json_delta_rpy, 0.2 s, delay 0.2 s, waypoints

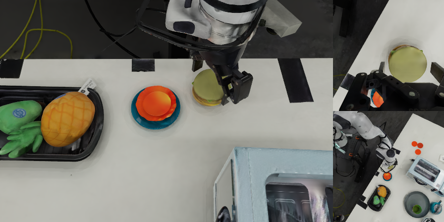R 581 -103 43, 0 0 -100, 94 35 0, 88. Camera 873 -268 564, -44 12 -89, 24 97 1

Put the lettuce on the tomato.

{"arm": {"position": {"x": -0.9, "y": -0.1, "z": 3.0}, "rotation": {"roll": -0.3, "pitch": 0.1, "yaw": -0.6}, "grip": 0.71}}
